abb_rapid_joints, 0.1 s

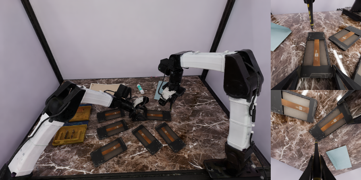R joints 30 112 92 -73 1 -104, 325 -244 111, -3 -3 -100, 77 64 -4, 15. L joints -45 146 102 -1 45 36, 336 -102 13, -15 -85 -51, -99 17 0, 73. Camera -183 1 622, 77 -7 -63, -10 -99 -1
T_ROB_R: MoveAbsJ [30.4,111.5,92.4,-72.8,1.3,-103.9], vmax, fine, tool0;
T_ROB_R: g_MoveTo 15.3;
T_ROB_L: MoveAbsJ [-44.8,146.1,101.7,-1.4,45.0,36.1], vmax, fine, tool0;
T_ROB_L: g_MoveTo 73.0;

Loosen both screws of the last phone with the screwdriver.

T_ROB_R: MoveAbsJ [30.9,105.8,94.7,-75.9,1.0,-105.3], vmax, fine, tool0;
T_ROB_R: g_MoveTo 0.0;
T_ROB_L: MoveAbsJ [-44.8,146.1,101.5,-1.4,45.1,36.1], vmax, fine, tool0;
T_ROB_L: g_MoveTo 89.5;
